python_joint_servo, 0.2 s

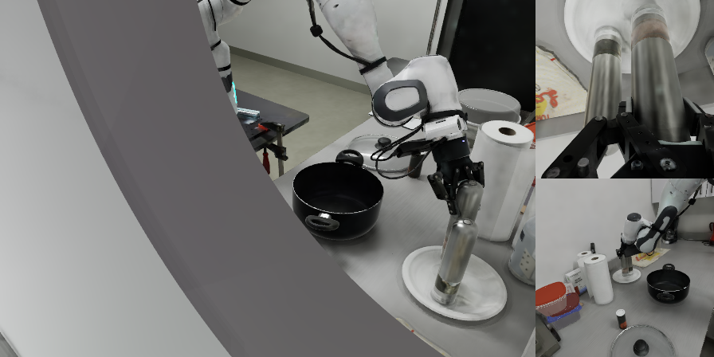R joints 6 54 -12 -83 -32 168 59, 835 -45 190, 53 -25 -81, 45 89 2, 51. Camera 1006 -903 781, -54 63 -56, 76 65 0
arm.servo_j([0.106, 0.944, -0.213, -1.454, -0.558, 2.933, 1.027])
arm.gripper.move(0.051)

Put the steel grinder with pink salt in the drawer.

arm.servo_j([0.142, 0.823, -0.235, -1.590, -0.575, 2.916, 1.039])
arm.gripper.move(0.011)
